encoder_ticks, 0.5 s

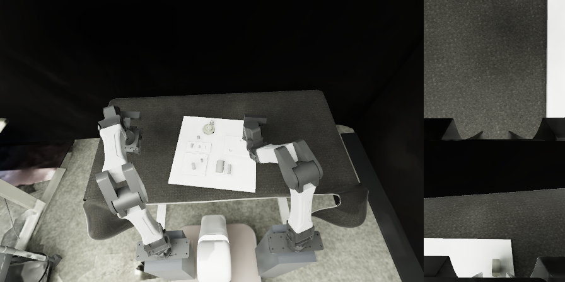R joints 19 114 57 33 25 11, 497 -147 53, 92 -14 -37, -15 -99 0, 32. L joints 19 103 90 -58 10 26, 359 365 138, 37 -5 -93, -14 -99 0, 33. Camera -164 48 996, 55 -1 -84, -5 -100 -3
2264,3347,2694,2425,2338,2176,32,2264,3224,3074,1394,2158,2340,33

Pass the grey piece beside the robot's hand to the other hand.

2257,3399,2708,2459,2337,2177,33,2264,3224,3074,1394,2158,2340,33
